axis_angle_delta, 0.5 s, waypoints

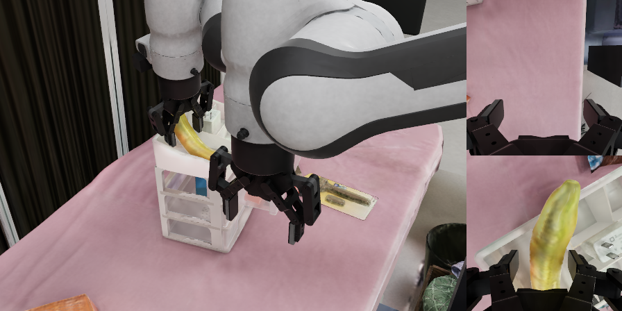R 617 20 244, 11 -16 -98, -35 -93 11, 54. L 332 246 309, -1 -1 -100, -100 1 1, 85. Camera 114 689 760, 42 -71 -57, -87 -50 -1

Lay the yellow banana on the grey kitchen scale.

right position: -0.5 -0.2 0.2; rotation: 0.78 -0.16 -0.60 0.7; gripper: 5.4
